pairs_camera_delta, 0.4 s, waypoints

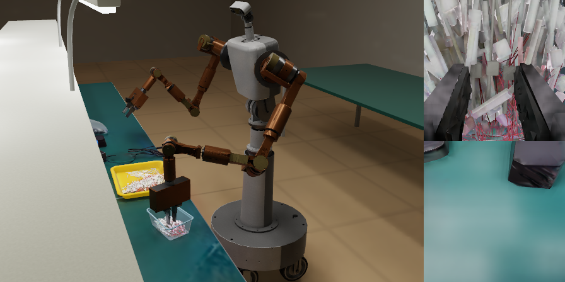R -480 -157 2429, -61 79 1, -37 -30 88, 84. L -153 296 1631, 0 94 34, 74 -23 63, 18. Base. Camera 879, 0 -94 -34

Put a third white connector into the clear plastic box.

R: position x=+0 y=+0 z=+0 rotation rx=+0.0 ry=+0.1 rz=+0.0 | L: position x=+1 y=-51 z=-14 rotation rx=+0.0 ry=+0.4 rz=-0.6 grip=+4 | base forward=+0 left=+0 turn_left=+0.0
